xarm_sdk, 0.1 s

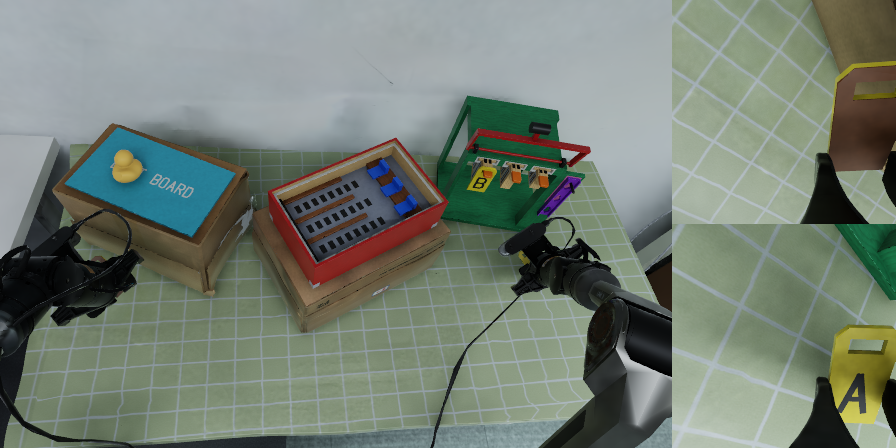R 403 -473 48, 48 -25 -84, 44 -77 47, 33. L 291 292 129, 35 -4 -94, 64 -72 27, 34. Camera 5 2 849, 51 -7 -86, 1 -100 9
right.set_servo_cartesian([402.9, -473.4, 47.6, 150.8, -15.2, 37.9])
right.set_gripper_position(280)
left.set_servo_cartesian([290.8, 291.7, 128.8, 163.9, -13.0, 45.5])
left.set_gripper_position(285)

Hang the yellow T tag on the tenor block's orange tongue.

right.set_servo_cartesian([417.5, -465.6, 72.0, 146.5, -27.9, 34.0])
right.set_gripper_position(221)
left.set_servo_cartesian([300.1, 287.5, 151.9, 162.9, -23.9, 36.8])
left.set_gripper_position(192)
